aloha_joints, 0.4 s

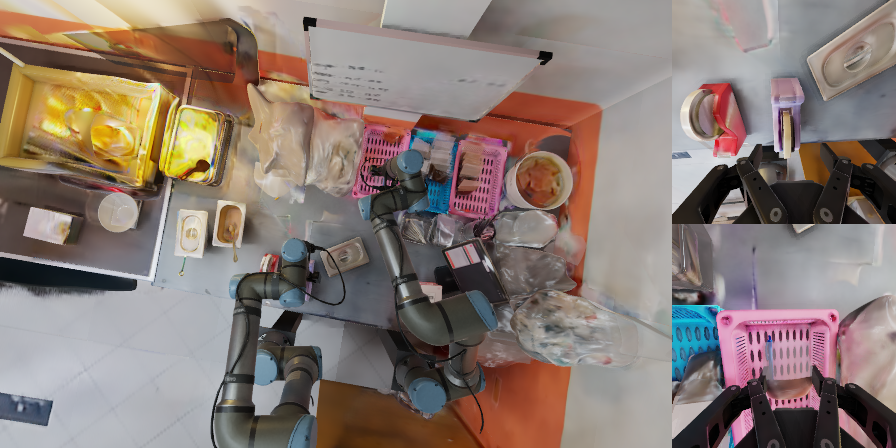R joints -64 -135 -62 -67 98 206, 758 -22 97, -1 19 -98, -1 98 19, 64. L joints -80 -84 -123 -87 91 11, 310 213 130, -37 -6 -92, -1 -100 7, 87. Camera 469 109 1449, 5 1 -100, 16 -99 0
[-1.399, -1.468, -2.142, -1.513, 1.593, 0.185, 0.99, -1.114, -2.355, -1.091, -1.169, 1.717, 3.597, 0.73]

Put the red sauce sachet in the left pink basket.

[-1.399, -1.468, -2.142, -1.513, 1.593, 0.185, 1.00, -1.115, -2.378, -1.116, -1.123, 1.718, 3.598, 0.27]
